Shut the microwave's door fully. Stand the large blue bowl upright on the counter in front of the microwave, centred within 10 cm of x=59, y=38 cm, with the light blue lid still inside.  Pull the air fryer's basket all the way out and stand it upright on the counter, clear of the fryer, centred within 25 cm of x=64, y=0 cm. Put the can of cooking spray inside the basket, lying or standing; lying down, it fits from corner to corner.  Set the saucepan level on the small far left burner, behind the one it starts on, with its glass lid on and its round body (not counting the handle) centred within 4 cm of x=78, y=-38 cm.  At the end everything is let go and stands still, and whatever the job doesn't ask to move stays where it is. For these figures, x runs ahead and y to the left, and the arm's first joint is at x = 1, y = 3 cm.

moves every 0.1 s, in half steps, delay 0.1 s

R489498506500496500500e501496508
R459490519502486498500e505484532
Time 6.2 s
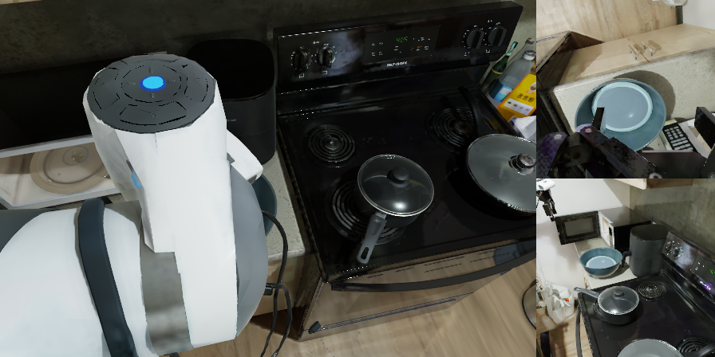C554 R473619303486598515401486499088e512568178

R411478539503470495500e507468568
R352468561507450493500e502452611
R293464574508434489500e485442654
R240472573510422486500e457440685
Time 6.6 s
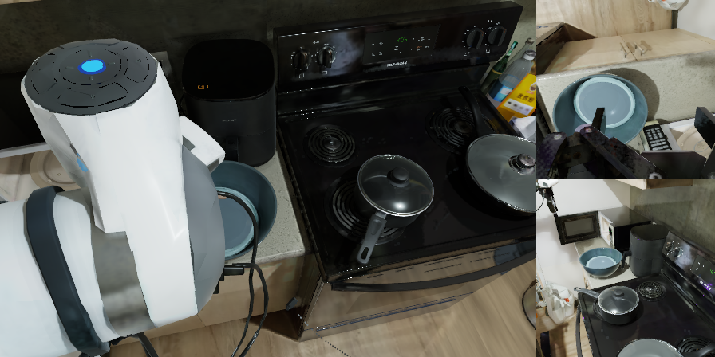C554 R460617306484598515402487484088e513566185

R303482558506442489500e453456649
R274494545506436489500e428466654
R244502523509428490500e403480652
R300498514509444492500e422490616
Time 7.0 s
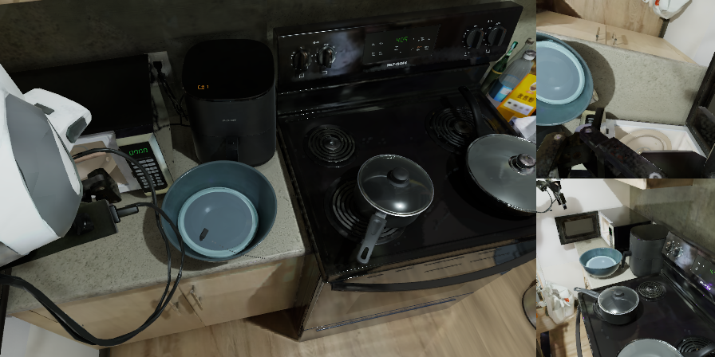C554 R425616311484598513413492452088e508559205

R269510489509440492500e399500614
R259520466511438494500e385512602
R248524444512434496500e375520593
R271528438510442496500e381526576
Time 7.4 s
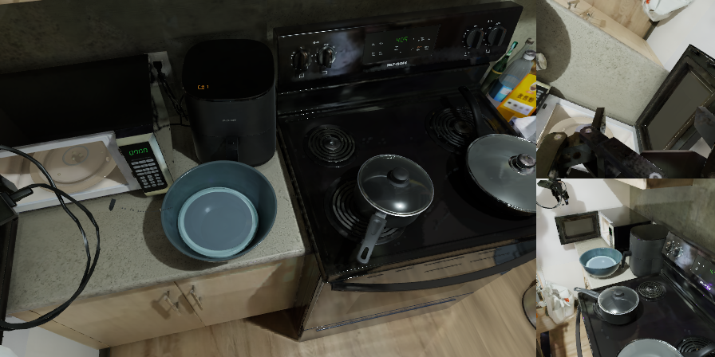C554 R390619305482598512432496427088e496559220

R333522456508458497500e406524558
R405508489506474499500e439518538
R458494515504486499500
R486484525504492501500
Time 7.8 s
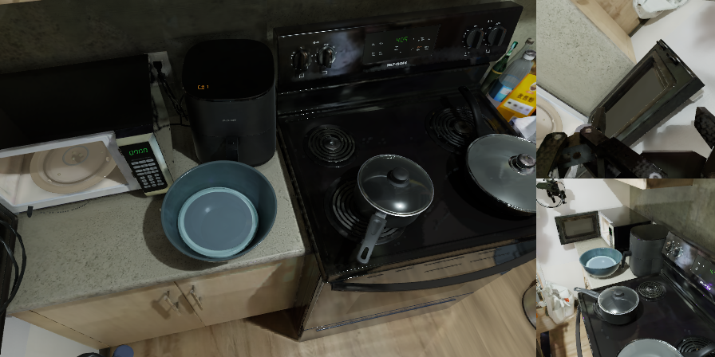C554 R366624295481598510448499415088e483561227

R495482521504494501500
R499486516
R498490512
R500494510
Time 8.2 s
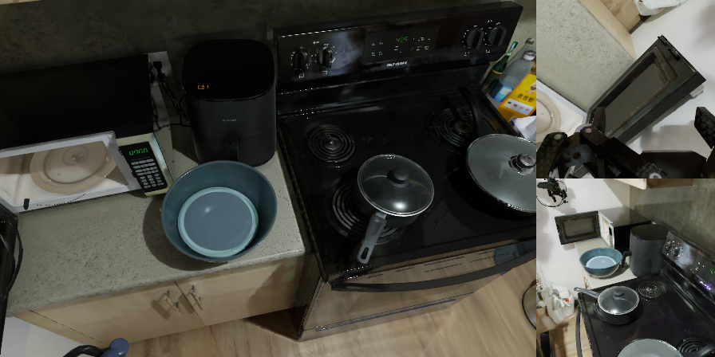C554 R365623296480597511449499414088e482562228

R499498506
hold
hold
hold
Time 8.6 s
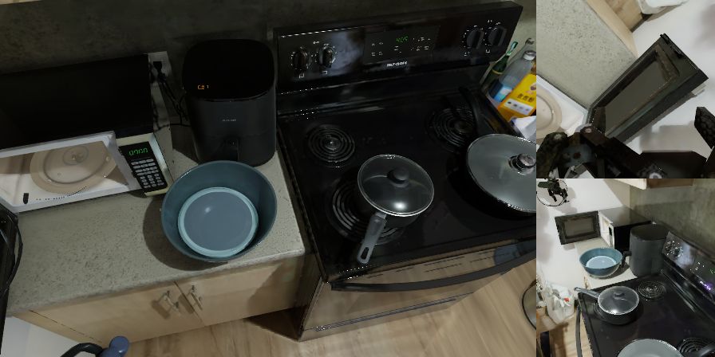C554 R365622297480597511450500413088e482562229

hold
hold
hold
R481508497500494502488
R463516494501488504488
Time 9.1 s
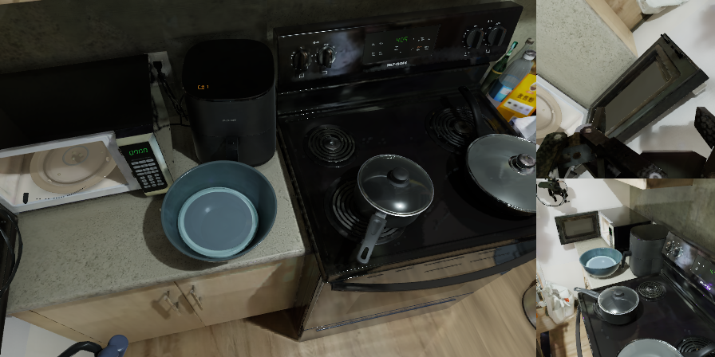C554 R364623298480597511451500413087e481562229

R436528494501480508467
R414538496502474512477
R408540495502474514478
R402540494500472514464
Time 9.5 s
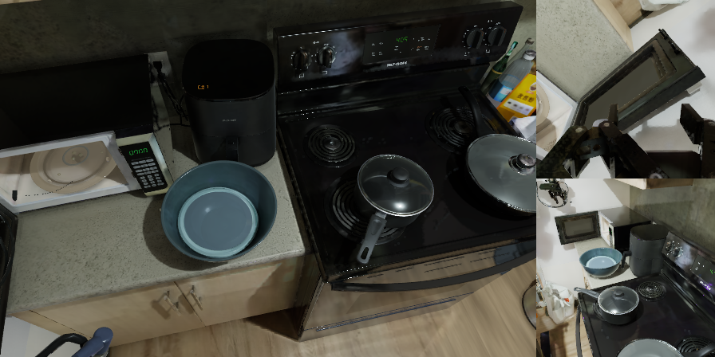C554 R358626297478597511460501408060e478564231

R399538490501472516474
R397534490499470516476
R397538490499470518463
R397540490499472518473
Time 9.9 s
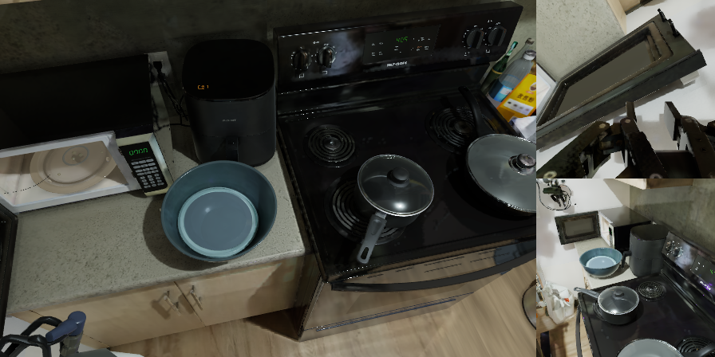C554 R345633296472596509474502403030e471567235

R403538491499474516482
R418550491496478515485
R430560491496482513493
R450564494496490511495
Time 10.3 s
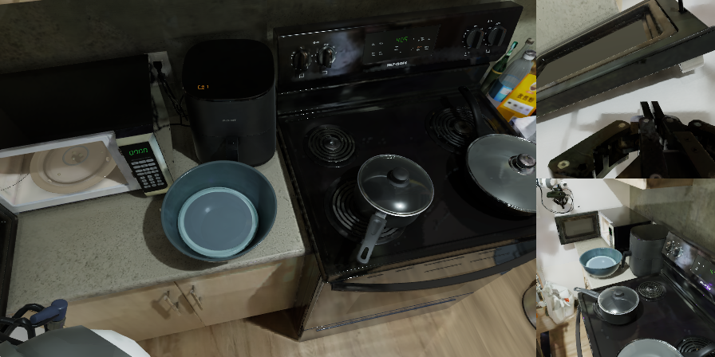C554 R334641295467594507487502401003e464572239

R465564496496496511500
R477558494495498509500
R485556492495500509500
R492556489495500509500
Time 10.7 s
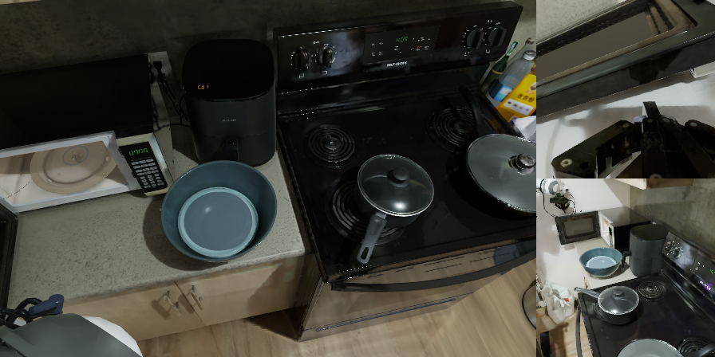C554 R329651296466594505491502400000e459576242

R496554488495500509500
R521538493495506507500
R547522500495512507500
R573506512497518505500
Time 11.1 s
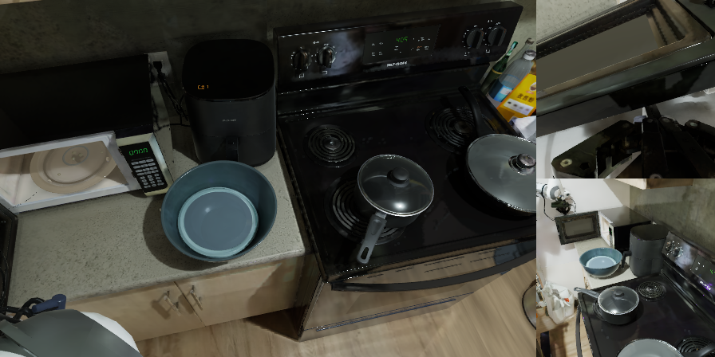C554 R328659296465594505491502400000e458577243

R599498522497526505500
R613494524496530503500
R620494525496532503500
R622496527496534503500
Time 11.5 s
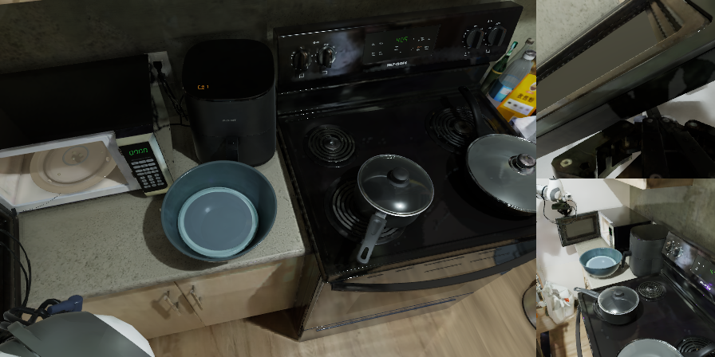C554 R337660301466594508483502402000e463573242

R620498529497536505500
R594498515497528505500
R590500518497530505500
R587498524497532505500
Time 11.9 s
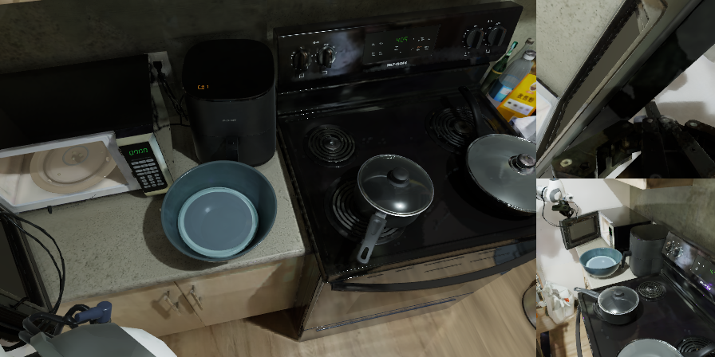C554 R351660307468594512471502404000e469569239

R593498536497534505500
R577498528497528505500
R579498536499528504500
R578500542499530504500
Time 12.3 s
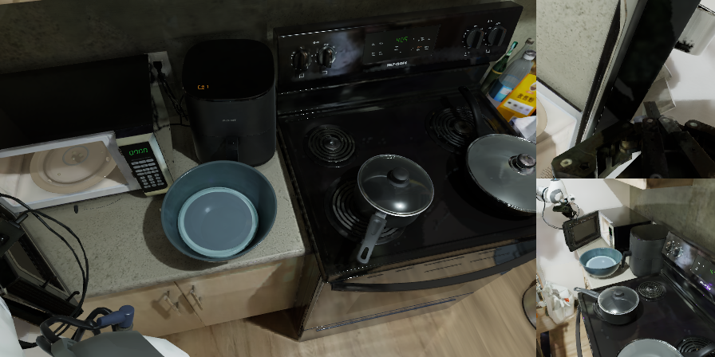C554 R360661313470594515459501409000e473567238

R583500549499532504500
R569500537499526504500
R568500544501528504500
R567500550501530504500
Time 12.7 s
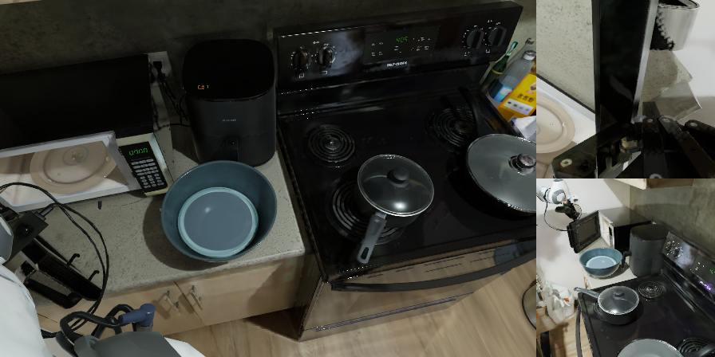C554 R369661321472594517449501414000e476566238

R570502559500534502500
R560502545500526502500
R555502554500528502500
R552504560498530502500
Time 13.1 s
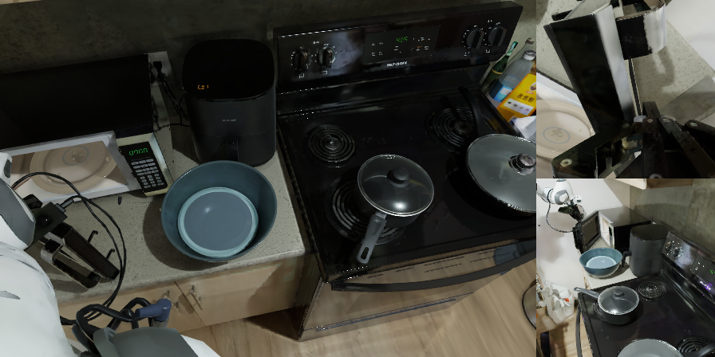C554 R376661330474594520440501420000e477566239

R553504574498532502500
R540504560500526502500
R534504569500526500500
R527504577498528500500
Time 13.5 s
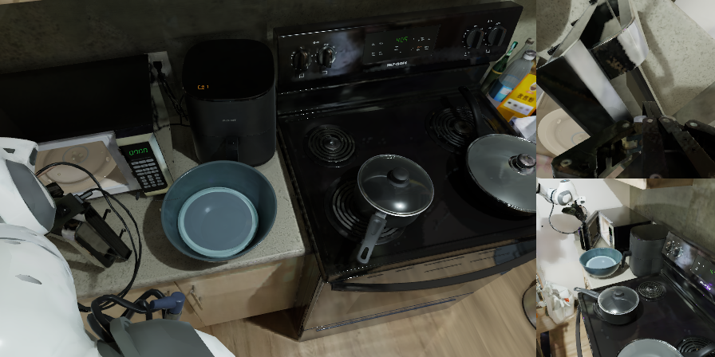C554 R383661338477594523431501428000e477567242

R527504589498532500500
R522504571498526500500
R519504578498528500500
R514504583496530501500
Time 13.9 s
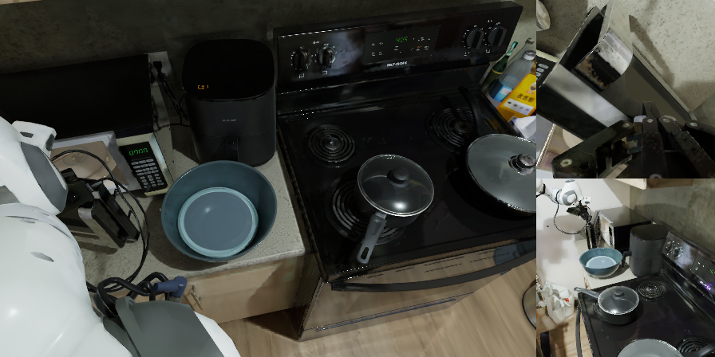C554 R387661349480595526423501436000e475569246

R513504595496532501500
R509504578498526500500
R507504578498524500500
R504504572498524500500
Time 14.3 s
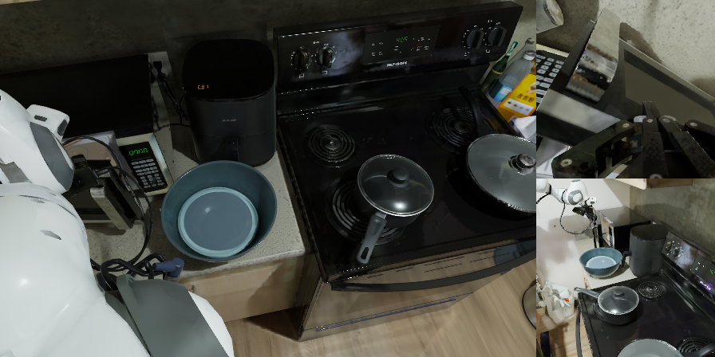C554 R389662360483595527417501445000e471573251

R501502571498524502500
R501502559498520502500
R500502553498518502500
R499502545498516502500
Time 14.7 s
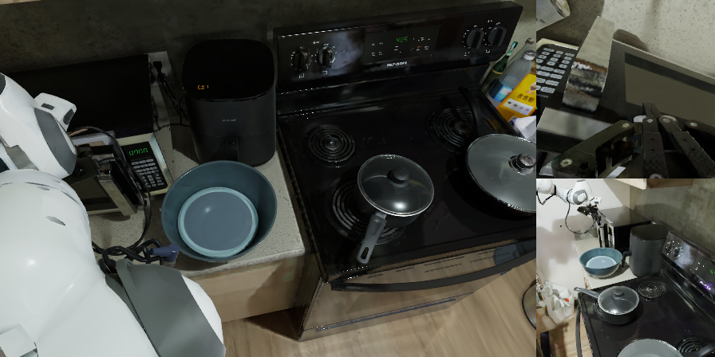C554 R389662368486595528412501452000e468577256

R499500541498514502500
R500500535498512502500
R501502530498512502500
R501502528498512502500
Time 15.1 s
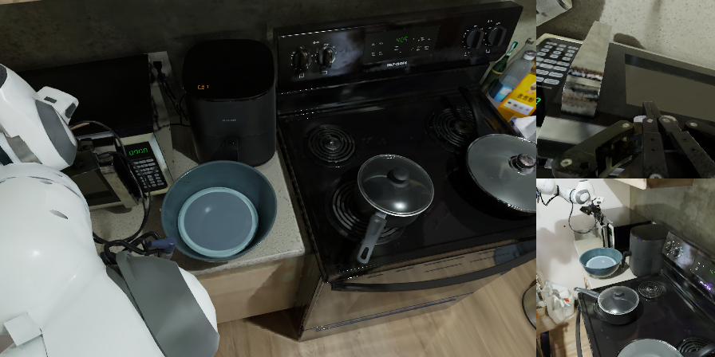C554 R388662373487595528411501455000e466581259

R501502528498512502500
R501500528498512502500
R502500524498512502500
R503500520498510502500
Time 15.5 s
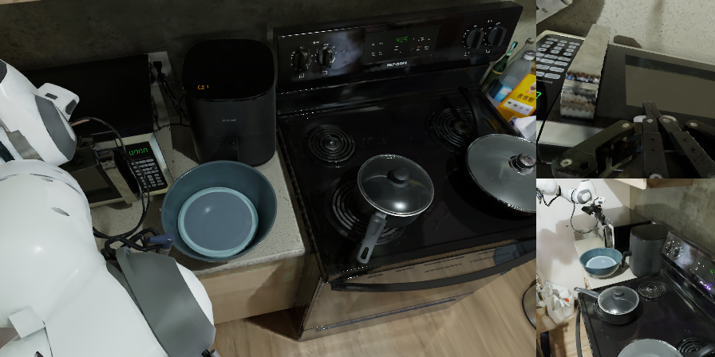C554 R388662376488595528410501457000e465583261

R505500515498508502500
R505500515501508504500
R505500515501508504500
R505500515501508504500
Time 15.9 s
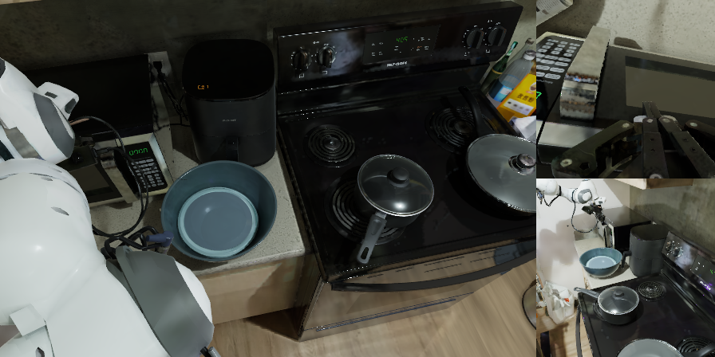C554 R388662376489596527409501458000e465583261

R505500515501506504500
R503500516
R503500516
R503498516
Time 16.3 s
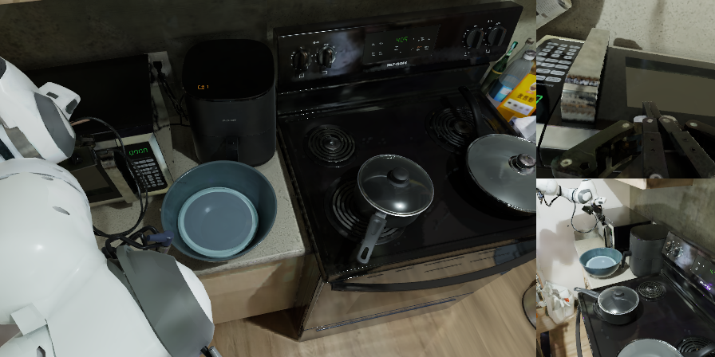C554 R388663376489596527408501460000e465583261

R501498516
R501498516
R501498516
R501498516
R509494494
R518488471
R527482445
R539478417
R547474391
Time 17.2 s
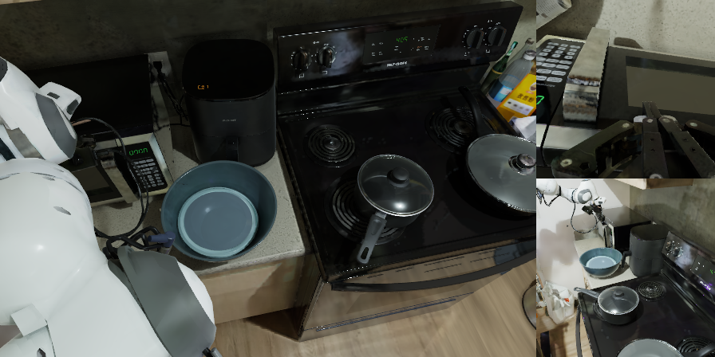C554 R389662375488595528408500461000e466582260

R561478379
R572484373496500501500
R585492377494500503500
R599504399492502503514
